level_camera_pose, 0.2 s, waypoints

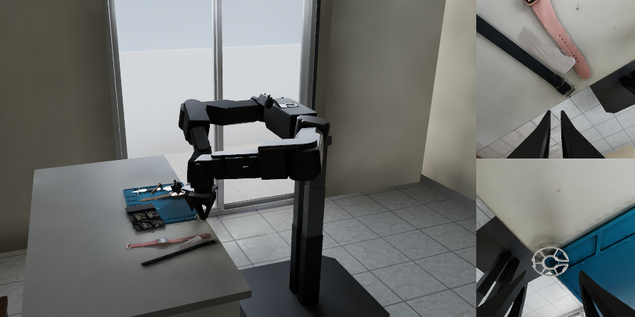R -138 768 1574, -1 100 0, -96 -1 27, 57. L -109 700 1382, 1 100 0, 28 0 96, 11. Base. Camera 805, 0 34 94, 100 0 0
R466692644499600500404499527057 L473675596501600500528500596011 B500500500

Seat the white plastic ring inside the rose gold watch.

R466692643499600500404499527058
